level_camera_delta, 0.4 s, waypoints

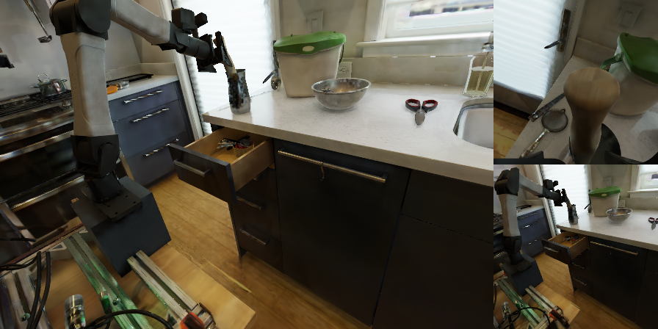R -111 136 962, 49 34 80, 87 -25 -43, 73. Camera 314, -7 50 86, 99 13 0

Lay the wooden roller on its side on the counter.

R519485521506501498498
